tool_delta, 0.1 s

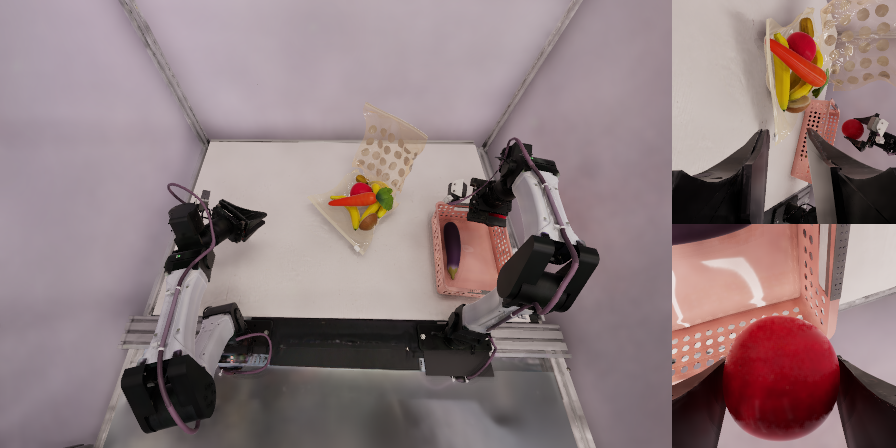R 444 687 436, 2 97 25, 21 -25 95, 70. L -220 656 404, 43 39 81, 39 -89 23, 27. Camera 838, 0 87 50, 100 1 0

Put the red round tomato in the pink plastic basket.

R494515500495500508493 L500500500500500500499
